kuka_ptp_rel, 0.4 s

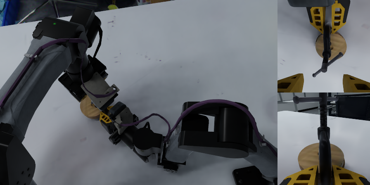R joints 69 133 48 80 34 4, 260 118 56, 82 57 -7, 58 -82 -2, 13. L joints -28 101 92 -77 3 117, 292 143 162, 3 -8 -100, -57 82 -9, 44. Camera -59 79 806, 44 -8 -90, -19 -98 0

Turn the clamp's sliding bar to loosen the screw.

R: PTP_REL {A1 0.16, A2 -0.39, A3 -0.14, A4 0.04, A5 -0.15, A6 0.14}
R: GRIP(0.0)
L: PTP_REL {A1 -0.13, A2 0.21, A3 -0.01, A4 0.08, A5 -0.41, A6 -0.10}
L: GRIP(44.3)
